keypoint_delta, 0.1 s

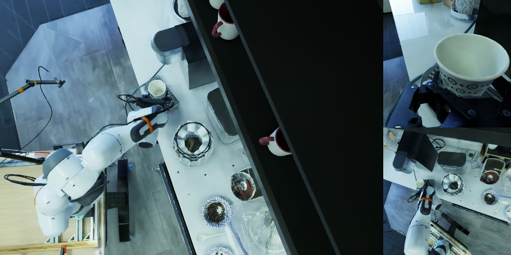R -172 1383 513, 9 42 90, 99 0 -10, 88. Camera 1479, 0 97 22, 100 0 0

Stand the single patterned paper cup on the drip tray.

R492496458495501499504501499
